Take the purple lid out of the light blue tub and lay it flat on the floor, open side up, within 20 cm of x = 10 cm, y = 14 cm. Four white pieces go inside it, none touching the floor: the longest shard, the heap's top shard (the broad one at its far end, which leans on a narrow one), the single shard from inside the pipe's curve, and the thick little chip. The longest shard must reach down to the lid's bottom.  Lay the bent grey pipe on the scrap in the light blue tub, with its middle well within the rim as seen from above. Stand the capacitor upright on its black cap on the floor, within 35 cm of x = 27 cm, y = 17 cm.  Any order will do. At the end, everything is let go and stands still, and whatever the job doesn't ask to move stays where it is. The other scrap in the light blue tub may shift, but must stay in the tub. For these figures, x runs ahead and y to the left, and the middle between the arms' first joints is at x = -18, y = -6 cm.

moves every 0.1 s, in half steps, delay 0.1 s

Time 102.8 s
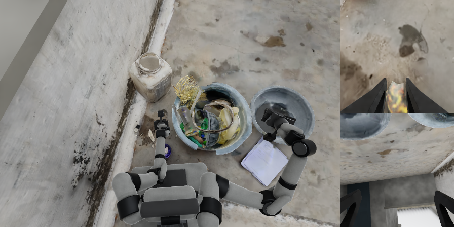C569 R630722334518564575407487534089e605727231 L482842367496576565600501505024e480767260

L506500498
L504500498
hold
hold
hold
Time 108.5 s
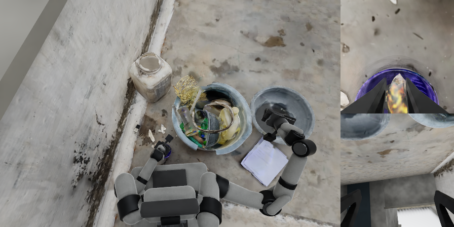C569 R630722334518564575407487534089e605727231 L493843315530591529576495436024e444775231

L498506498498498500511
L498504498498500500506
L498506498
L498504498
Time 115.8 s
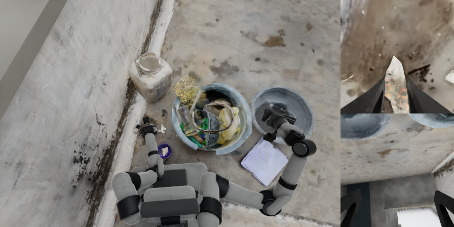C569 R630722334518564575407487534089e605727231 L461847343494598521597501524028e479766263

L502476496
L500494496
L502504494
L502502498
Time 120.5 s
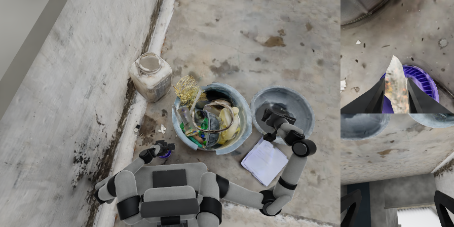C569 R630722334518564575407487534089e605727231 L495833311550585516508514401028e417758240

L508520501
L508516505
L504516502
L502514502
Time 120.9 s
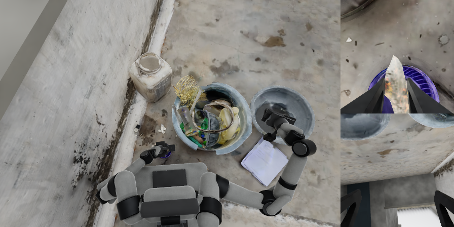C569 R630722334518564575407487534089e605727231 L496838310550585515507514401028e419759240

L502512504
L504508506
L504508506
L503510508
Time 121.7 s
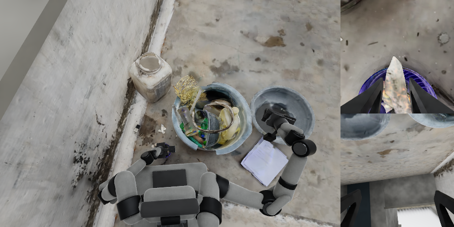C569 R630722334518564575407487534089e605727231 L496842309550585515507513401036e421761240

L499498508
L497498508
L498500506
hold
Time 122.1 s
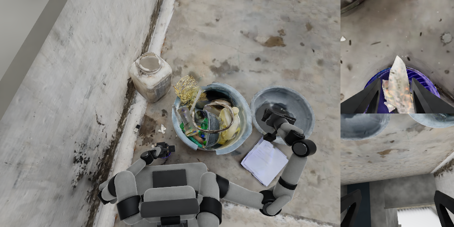C569 R630722334518564575407487534089e605727231 L496841310550585516507514401039e421761240

hold
hold
hold
L496482498
L492464497
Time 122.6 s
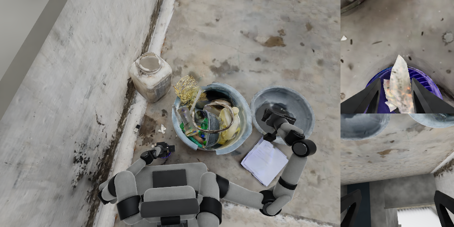C569 R630722334518564575407487534089e605727231 L496841310550585516507515401039e420760240

L474436506502492498500
L457420513500486496500
L443448536503476492500
L445486546505470490500
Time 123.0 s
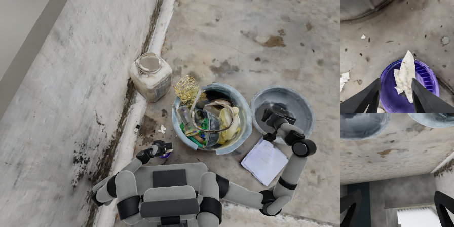C569 R630722334518564575407487534089e605727231 L491829314552583522515516403039e415757238

L468508522501478492500
L473512518499480490500
L461504541501472488500e504508494
L465504536503478492500e502504500
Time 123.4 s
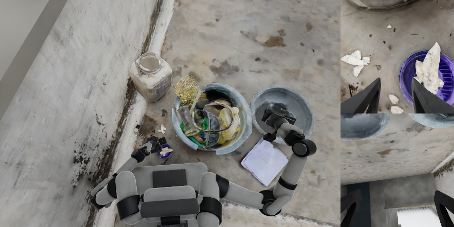C569 R630722334518564575407487534089e605727231 L482828321552579533534516407039e414757235

L474500532503480490500
L463500544503474488500
L461504535503478492500
L468504528501480490500
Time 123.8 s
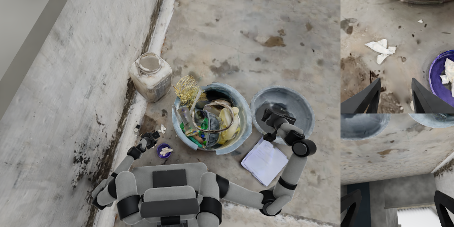C569 R630722334518564575407487534089e605727231 L473828331550575544550517415039e415759234

L459502535501474486500
L454504535503476490500
L460502531503478490500
L456504533503476488500
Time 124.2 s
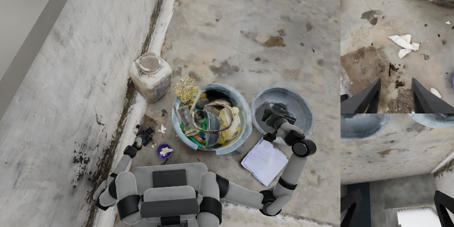C569 R630722334518564575407487534089e605727231 L465829338547570554564514425039e417762233

L450502535503476490500
L452502533503478490505
L450502535503476488505
L446504532503476488500
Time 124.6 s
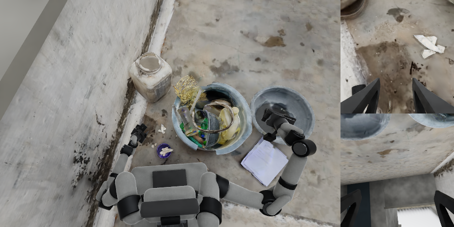C569 R630722334518564575407487534089e605727231 L454829345542566563577511437041e420764233

L448502533503476488500
L452504533503476488500e511504517
L454504531503478490500e509502519
L470496524502488494500
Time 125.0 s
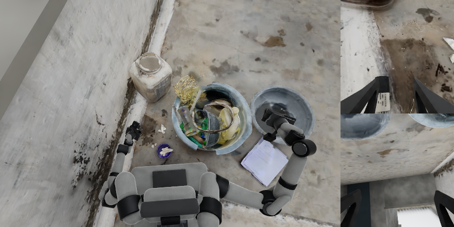C569 R630722334518564575407487534089e605727231 L443831350535562570588505452043e423766235

L487504519504490496500
L495518514504490494500
L493526510502490494500
L491522507500492496500
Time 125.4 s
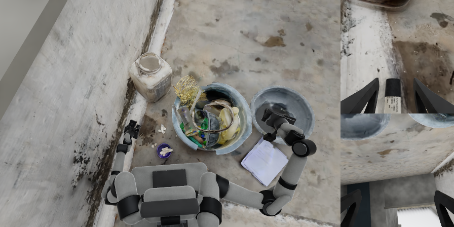C569 R630722334518564575407487534089e605727231 L439833354531559575591503459043e426767237

L495512508500494498500
L495504510502496498500
L493504510502496498500
L493508508502496498500
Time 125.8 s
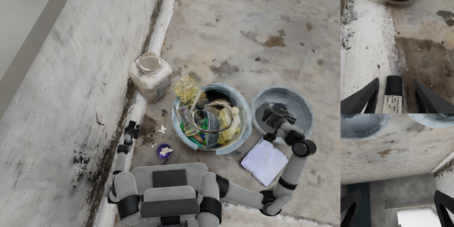C569 R630722334518564575407487534089e605727231 L438837354529558576593500464043e429769239

L497508508502496498500
L497506508
L497502508
L498496506
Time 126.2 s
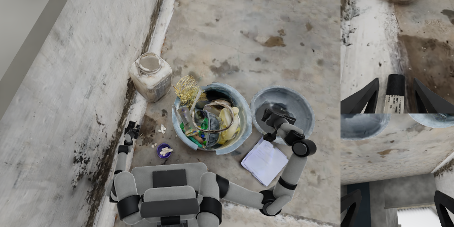C569 R630722334518564575407487534089e605727231 L437839355528557577594499466043e430769240

L500494504
L500494504
L498496504
L500496504
L500494504
L500496502
hold
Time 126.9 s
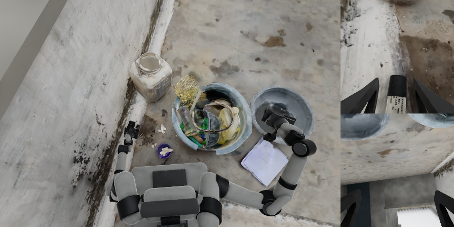C569 R630722334518564575407487534089e605727231 L437839355528557577594500466043e430769241

hold
L500508500
L500518500
L500524502
L504524498
L504514500
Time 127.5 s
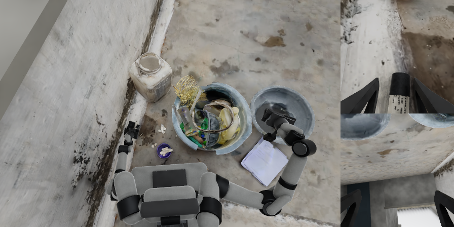C569 R630722334518564575407487534089e605727231 L436842355527557577594501466043e431769242

L504510500
L504510498
L504514496
L504514496
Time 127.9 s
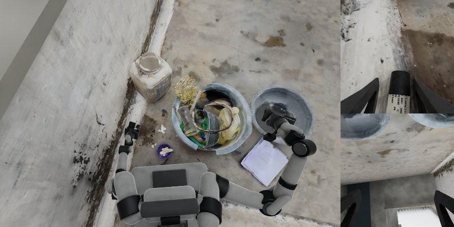C569 R630722334518564575407487534089e605727231 L436844355527557577594501466043e433769243

L504510496
L504508498
L504506498502502500495
L504504498500500500495
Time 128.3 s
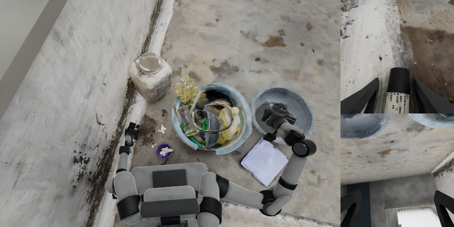C569 R630722334518564575407487534089e605727231 L437846355527557578594501466042e433770244

L504502498500500498490
L504502498500500498490
L502502498500500500490
L502502498498500500490
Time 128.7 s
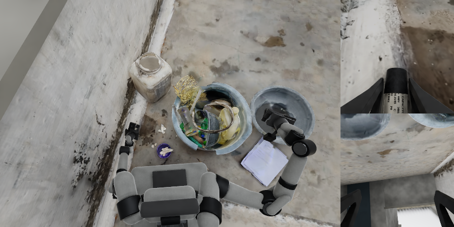C569 R630722334518564575407487534089e605727231 L437846355527557578594501466031e433770244

L502502500500500500495
L502502498500500500495
L502502498498500500495
L502502500500500500505
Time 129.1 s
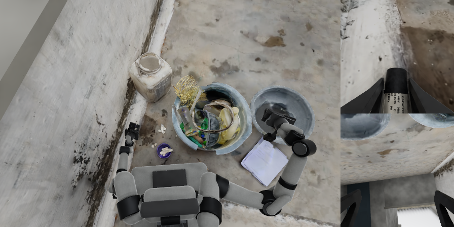C569 R630722334518564575407487534089e605727231 L437846355527557578594501466030e433770244

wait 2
L502486498498502502500
L502468498496506506500
L504468498493514516500
L502482498490520525500
L504490498488522529500
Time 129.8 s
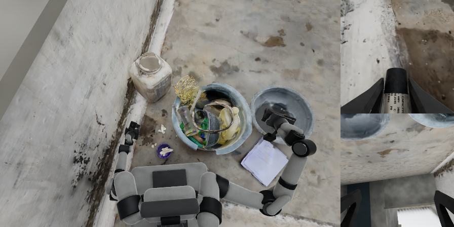C569 R630722334518564575407487534089e605727231 L438843354528562573591506460030e430768242

L500484502490522529500
L502482506492522530500
L502484504490524529500
L504486500488524529500
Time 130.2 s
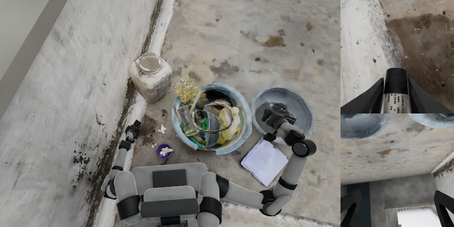C569 R630722334518564575407487534089e605727231 L439842353524574563582519446030e425764245

L504484502488524529500
L504484504490522529500
L504486504490522529500
L504488502488524527500
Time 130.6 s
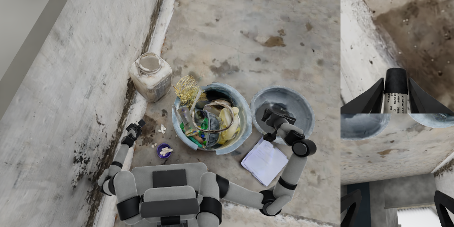C569 R630722334518564575407487534089e605727231 L440841352517584552567529431030e421759250

L502490502488524527500
L498490502488522529500
L494496498486520529500
L498498500486522529500
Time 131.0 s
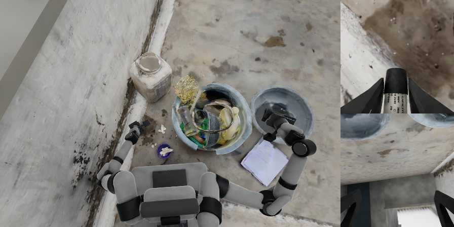C569 R630722334518564575407487534089e605727231 L442840352508590542548534419030e421754257

L500498502488522529500
L506496502488522527500
L506498502488522527500
L502500502488520529500
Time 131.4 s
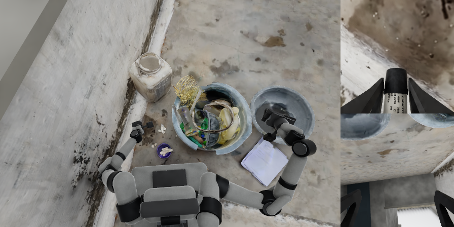C569 R630722334518564575407487534089e605727231 L443841351495594533527533410030e422750263

L502500502488520529500
L506500502488522527500
L504500504488522527500
L504500502488522527500
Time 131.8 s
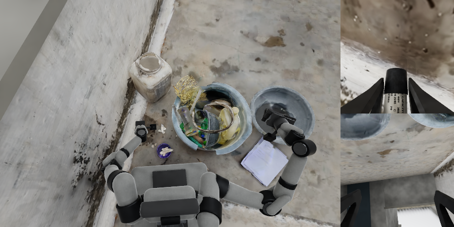C569 R630722334518564575407487534089e605727231 L443842351480594527506528404030e427746270

L506500502488522527500
L506500502488522529500e538482535
L508500503486522529500e542484533
L510498505488522527500
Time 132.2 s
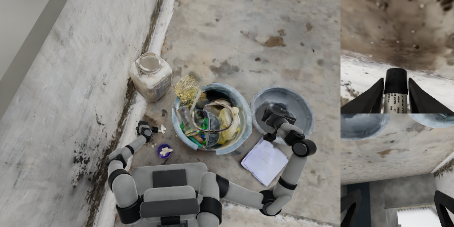C569 R630722334518564575407487534089e605727231 L443843350464591522486518403030e434744275

L510498507488522527500
L508506501486522527500
L508506499486522527500
L508506501491514515500
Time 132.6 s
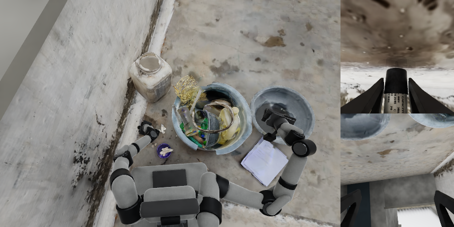C569 R630722334518564575407487534089e605727231 L444844350450584521469505405030e442743279

L506508502496506506500
L500512500
L498510500
L502508498
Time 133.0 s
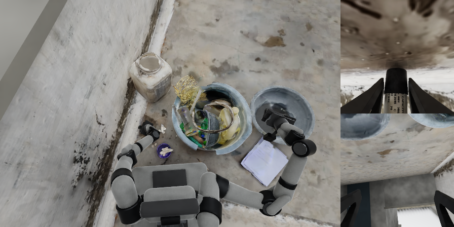C569 R630722334518564575407487534089e605727231 L445845350446582520465500406030e446743281

hold
hold
hold
hold
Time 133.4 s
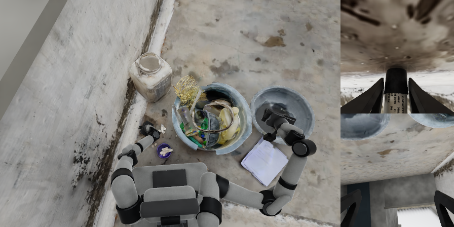C569 R630722334518564575407487534089e605727231 L445846350447582520465500406030e447744281

hold
hold
L498500500500500500522
L500500500500500500522
L500500500500500500514
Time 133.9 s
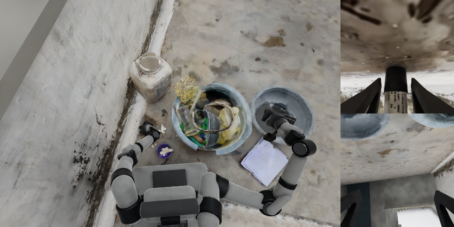C569 R630722334518564575407487534089e605727231 L445846350447582520465500406044e447744281

hold
hold
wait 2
L517486493
L533472488
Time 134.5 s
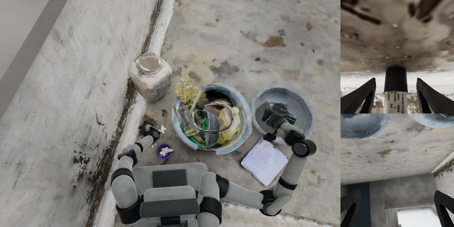C569 R630722334518564575407487534089e605727231 L445846350447582521464500407051e446743281

L545450483
L545434483
L537416482
L533406482
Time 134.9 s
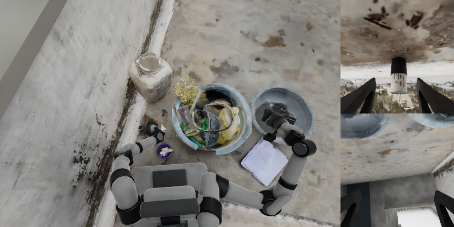C569 R630722334518564575407487534089e605727231 L455836347447582522463501407051e442739281

L535400484
L537400484
L521440487
L503482492
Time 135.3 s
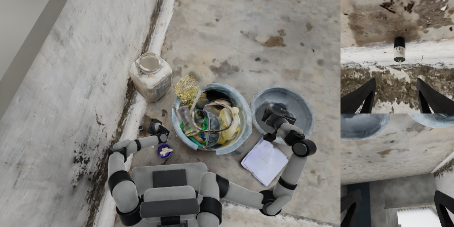C569 R630722334518564575407487534089e605727231 L463817345448582523463502407051e437728284

L491506487
L493508485
L495506488
L495506488
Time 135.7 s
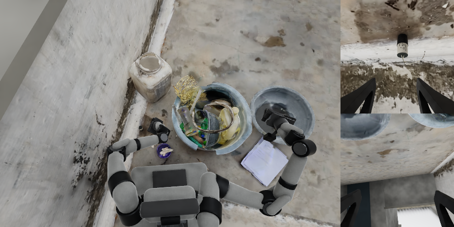C569 R630722334518564575407487534089e605727231 L464815345448582523463502407051e437727284

L497504492
L496502496
L498502496
hold
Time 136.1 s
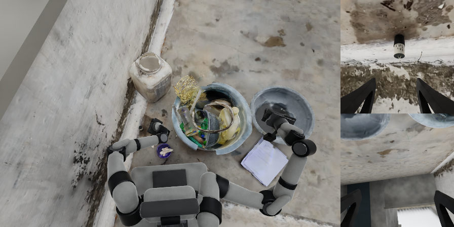C569 R630722334518564575407487534089e605727231 L463815344447582522464501407051e437727284

hold
hold
hold
hold
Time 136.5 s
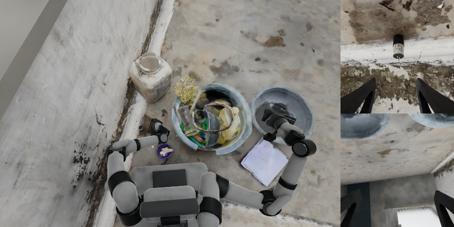C569 R630722334518564575407487534089e605727231 L463816344447582521464501407051e436727284

hold
hold
hold
hold
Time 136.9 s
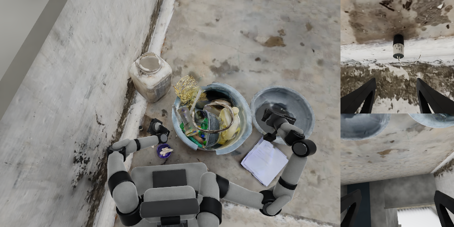C569 R630722334518564575407487534089e605727231 L463816344447582521464501407051e436727284

hold
hold
hold
hold
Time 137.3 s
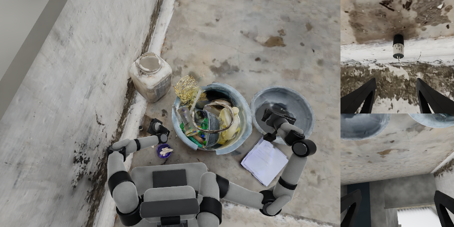C569 R630722334518564575407487534089e605727231 L463816344447582521464501407051e436727284

done
